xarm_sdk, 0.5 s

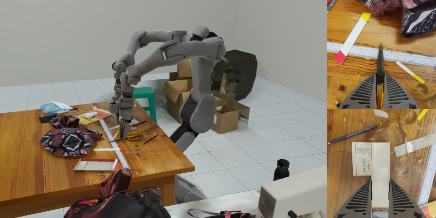R 445 -217 15, 0 0 -100, 98 18 0, 46. L 509 86 18, 14 2 -99, 15 -99 0, 19. Camera 872 1751 803, -32 -88 -34, -94 34 0
right.set_servo_cartesian([445.4, -216.8, 15.2, 179.9, 0.1, 100.3])
right.set_gripper_position(324)
left.set_servo_cartesian([508.9, 86.3, 18.2, -179.9, -8.0, 8.6])
left.set_gripper_position(134)

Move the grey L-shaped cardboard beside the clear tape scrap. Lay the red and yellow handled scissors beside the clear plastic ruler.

right.set_servo_cartesian([436.0, -179.6, 70.1, 179.9, -0.1, 109.8])
right.set_gripper_position(276)
left.set_servo_cartesian([489.0, 95.5, 79.5, -179.9, -8.1, 8.6])
left.set_gripper_position(89)
